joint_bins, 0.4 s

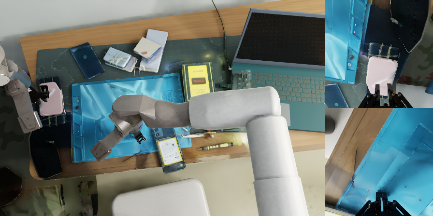R joints 87 9 -109 -85 19 43 61, 374 24 8, 1 0 -100, 89 46 1, 3. L joints -106 34 127 -57 4 -61 -55, 530 296 104, 0 0 -100, -17 99 0, 14. Camera 153 -23 969, 30 -6 -95, -21 -98 0

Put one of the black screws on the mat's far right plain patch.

137 129 126 124 137 129 128 1 128 128 128 128 128 128 128 52
